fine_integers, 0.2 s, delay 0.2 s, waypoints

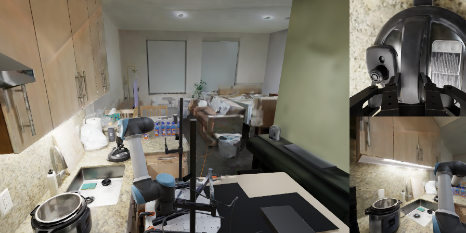R 385 -695 261, 21 -27 -94, -54 77 -34, 25. Camera 91 998 1042, -14 -95 -28, -99 15 0
38458,-69548,26150,-8958,28466,-4879,2535

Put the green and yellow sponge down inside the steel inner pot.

38183,-68644,28565,-8976,28468,-4876,5509
